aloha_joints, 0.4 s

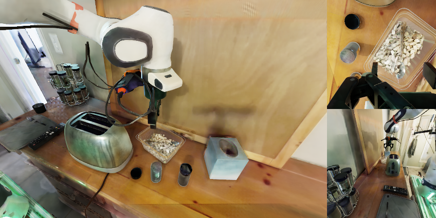R joints -22 5 -19 -111 3 115 29, 445 -367 206, 3 1 -100, 94 34 4, 70. Camera 86 -565 546, 75 34 -57, 45 -89 5
[-0.378, 0.089, -0.329, -1.943, 0.047, 2.014, 0.515, 0.80]

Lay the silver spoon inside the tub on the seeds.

[-0.360, 0.098, -0.340, -1.930, 0.020, 1.991, 0.556, 0.80]
